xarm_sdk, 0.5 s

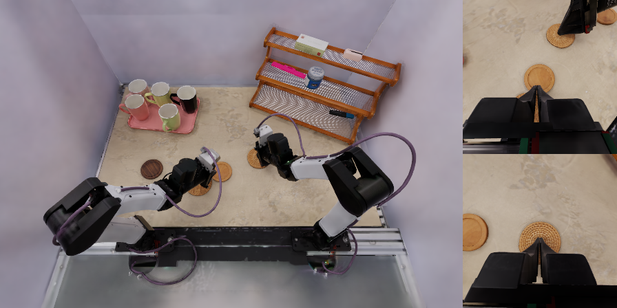R 340 -109 25, 68 39 -62, 50 -87 0, 0. L 250 75 55, 65 -59 -48, -67 -74 0, 0. Camera -109 11 851, 48 -1 -88, 0 -100 0
right.set_servo_cartesian([340.3, -108.6, 24.7, -179.6, -51.7, 29.6])
right.set_gripper_position(0)
left.set_servo_cartesian([250.4, 75.4, 55.1, 179.8, -61.5, -42.3])
left.set_gripper_position(0)

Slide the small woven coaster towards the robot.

right.set_servo_cartesian([275.9, -169.3, 4.6, -179.7, -44.8, 25.8])
left.set_servo_cartesian([255.5, 69.0, 64.3, 179.8, -63.1, -42.7])
